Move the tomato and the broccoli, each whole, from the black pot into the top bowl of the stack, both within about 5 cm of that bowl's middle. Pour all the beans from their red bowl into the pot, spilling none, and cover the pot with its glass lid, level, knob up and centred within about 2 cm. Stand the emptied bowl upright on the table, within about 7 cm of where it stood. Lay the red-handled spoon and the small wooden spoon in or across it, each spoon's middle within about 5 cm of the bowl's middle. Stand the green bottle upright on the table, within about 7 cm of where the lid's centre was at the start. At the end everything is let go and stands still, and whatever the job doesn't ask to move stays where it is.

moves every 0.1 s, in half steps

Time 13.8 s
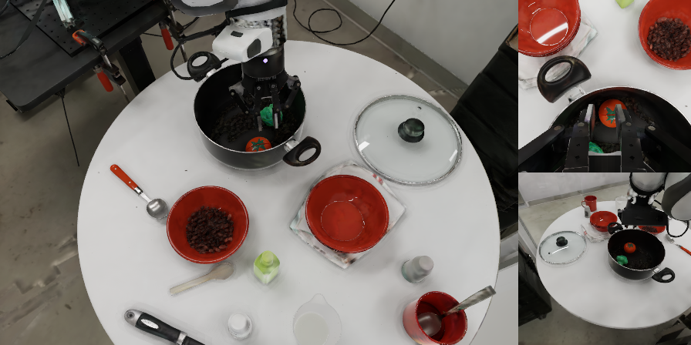C564 R497656352507594466401502484023e443511423

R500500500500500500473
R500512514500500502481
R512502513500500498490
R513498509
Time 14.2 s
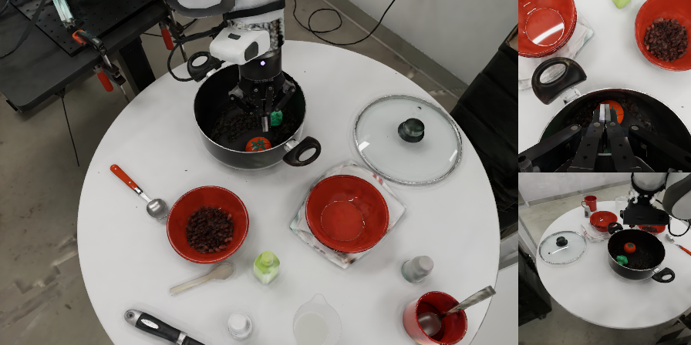C564 R496657352506594466401500484000e443510422

R513498509
R513498509
R485498510498496500540
R459498509498494502540
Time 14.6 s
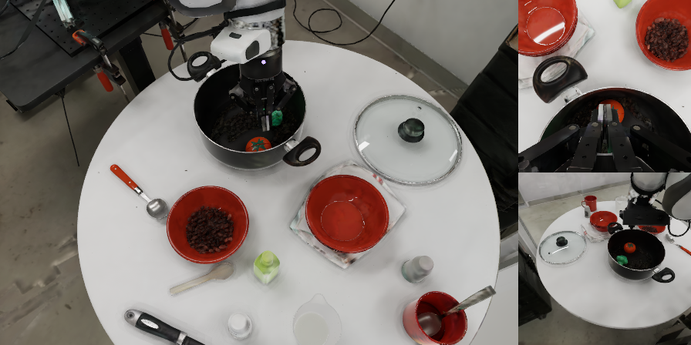C564 R495657353505594466401500483008e443510422

R427500509496492504540
R409496511497488506540
R407494513499488506540
R429490514500490502540
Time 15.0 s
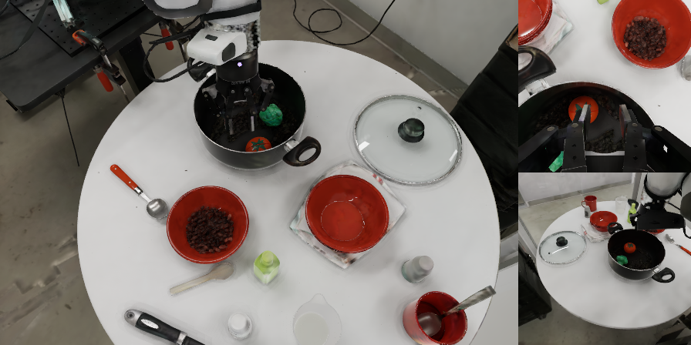C564 R482659353502594465402494479042e443510424

R443486515500490500540
R451486514500490500537
R455486513498492500529
R461488515498492500520
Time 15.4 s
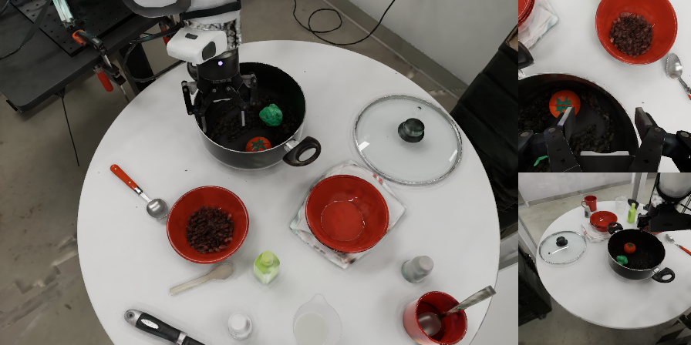C564 R474659353501593465403492477076e443508426

R469488514500492500512
R477490513500494498500
R481490508500494498500
R481488506500494498500
